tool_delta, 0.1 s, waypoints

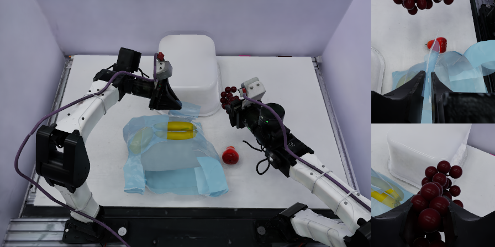R 139 714 494, -44 20 87, 89 -5 46, 33. L -27 722 501, 96 29 -8, -2 -19 -98, 6. Camera 974, -1 86 51, 100 1 0

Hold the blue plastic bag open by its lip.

R530505523500512495467 L500500500499500500494
